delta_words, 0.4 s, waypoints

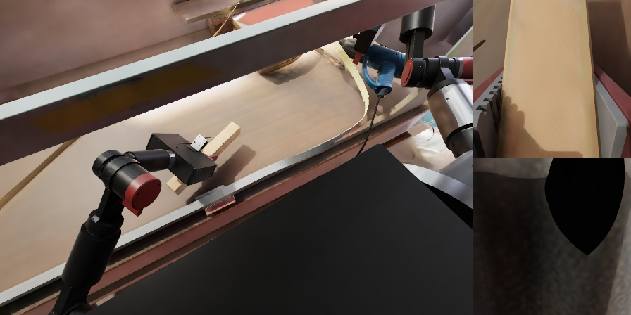R 443 519 722, 14 97 18, 59 -23 78, 65. L -81 541 319, 42 74 52, 76 1 -65, 33. Base. Head -29 60. Camera 613, 0 87 49, 100 1 0

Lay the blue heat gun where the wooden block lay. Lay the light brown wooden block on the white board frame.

R left 80 up 25 near 55 tipnear 3 cw 19 tipright 2 close 41 L left 82 near 114 cw 17 close 33 B500500500 E500500
